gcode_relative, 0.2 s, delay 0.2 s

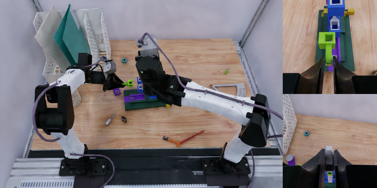R 331 22 336, 99 5 -13, 6 -99 13, 12. L 345 142 144, 11 -95 -29, -99 -11 -2, 10. Camera -200 51 920, 53 0 -85, -1 -100 -1

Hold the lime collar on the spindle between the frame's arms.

T1 G91 G1 X1.0 Y2.1 Z-11.3 A-0.9 B0.2 C-0.1 S0.0
T2 G91 G1 X0.4 Y0.5 Z-0.5 A0.0 B0.0 C0.0 S0.0
